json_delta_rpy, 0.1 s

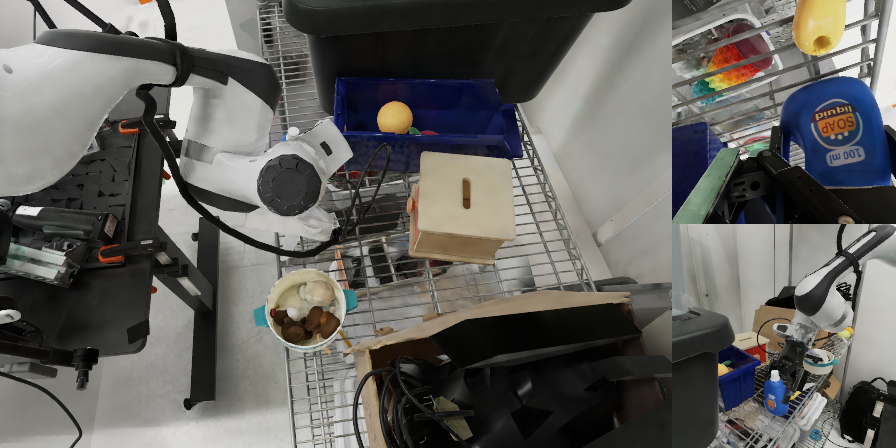R 592 48 47, -4 64 -77, -97 16 18, 71. Camera 640 -427 713, 2 45 -89, 100 -7 -1

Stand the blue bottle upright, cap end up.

{"arm": {"position": {"x": -0.3, "y": 0.1, "z": -0.3}, "grip": 0.35}}
